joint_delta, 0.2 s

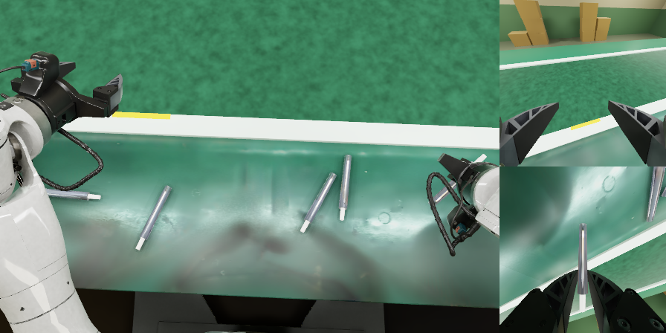R joints -35 -7 -3 -123 -53 5 53, 362 -332 118, 44 -13 -89, 52 84 14, 15. L joints 91 -84 -117 -118 27 52 -63, 467 302 226, 78 -24 -57, -27 -96 3, 90. Camera 95 34 889, 32 1 -95, 4 -100 0

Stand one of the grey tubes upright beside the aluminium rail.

R462473458483308602513485
